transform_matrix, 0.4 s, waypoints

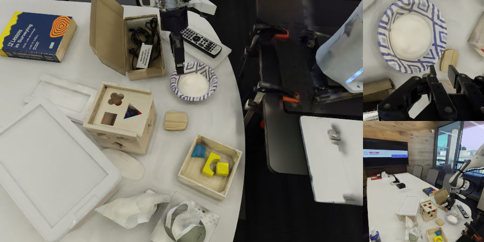R 426 -14 111, -14 46 -88, -18 86 47, 27. Camera 385 441 679, 4 -44 -90, -100 -7 -1
matrix: -0.975 -0.175 -0.138 0.426 -0.220 0.863 0.456 -0.014 0.039 0.475 -0.879 0.111; gripper: 0.027

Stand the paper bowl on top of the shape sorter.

matrix: -0.915 -0.251 -0.315 0.430 -0.403 0.584 0.705 -0.103 0.007 0.772 -0.635 0.079
